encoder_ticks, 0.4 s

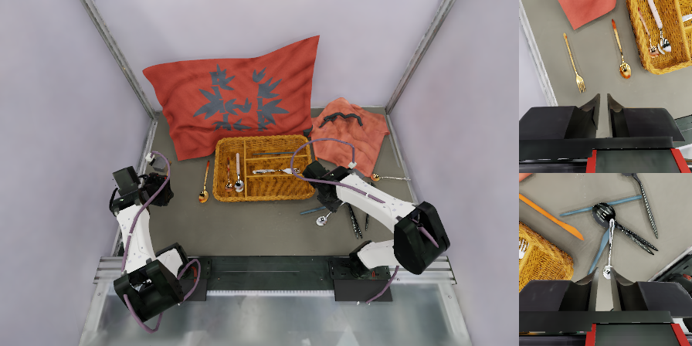R joints 35 78 51 -60 30 83, 210 -224 87, 31 -38 -87, -75 -66 2, 22. L joints 27 54 41 -41 29 33, 236 355 137, 68 -19 -71, -26 -97 1, 15. Camera -165 -2 963, 50 4 -86, 0 -100 -4
2448,2934,2629,1363,2389,2989,22,2356,2666,2517,1585,2375,2422,15

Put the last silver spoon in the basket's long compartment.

2417,2909,2590,1377,2389,2992,22,2356,2666,2517,1585,2375,2422,15
